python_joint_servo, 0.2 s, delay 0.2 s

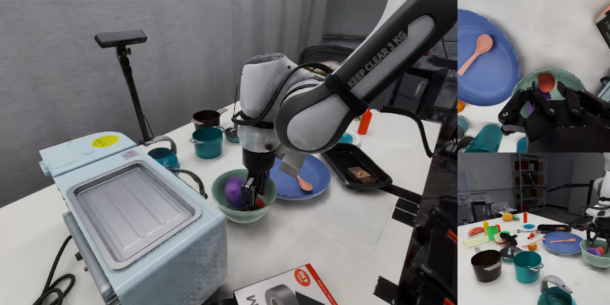R joints 8 26 11 -117 -9 143 10, 566 195 61, 0 0 -100, -26 96 0, 60. Camera 311 572 492, 57 -62 -54, -75 -66 -2
arm.servo_j([0.139, 0.446, 0.194, -2.040, -0.150, 2.488, 0.172])
arm.gripper.move(0.060)

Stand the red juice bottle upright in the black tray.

arm.servo_j([0.131, 0.436, 0.200, -2.044, -0.148, 2.478, 0.168])
